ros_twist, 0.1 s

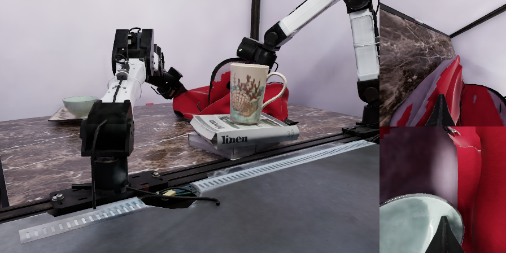R 336 -189 45, 24 28 -93, 97 1 25, 0. L 537 -61 87, 27 -88 -38, -33 -46 83, 0. Camera -552 563 269, 83 -49 -25, -51 -86 -1

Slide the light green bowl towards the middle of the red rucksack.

right_twist: {linear: {x: -0.061, y: -0.020, z: -0.039}, angular: {x: -0.07, y: 0.15, z: 0.05}}
right_gripper: {position: 0.000}
left_twist: {linear: {x: 0.000, y: 0.000, z: 0.000}, angular: {x: 0.00, y: 0.00, z: 0.00}}
left_gripper: {position: 0.000}
